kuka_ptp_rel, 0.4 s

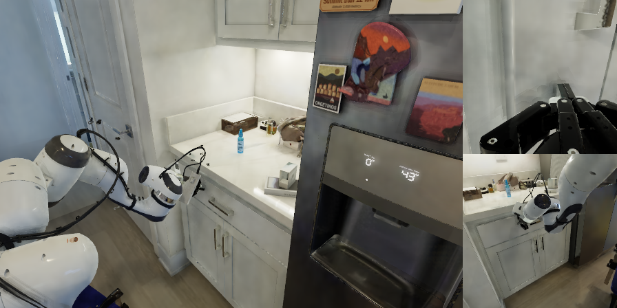R joints 59 75 -52 -98 -5 193 -19, 777 174 -133, 78 -20 -58, -57 15 -81, 0. Camera -82 -460 581, 79 43 -45, 48 -88 0

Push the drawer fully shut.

PTP_REL {A1 1.98, A2 -0.78, A3 -0.58, A4 -2.52, A5 -0.05, A6 0.55, A7 0.60}
GRIP(0.4)
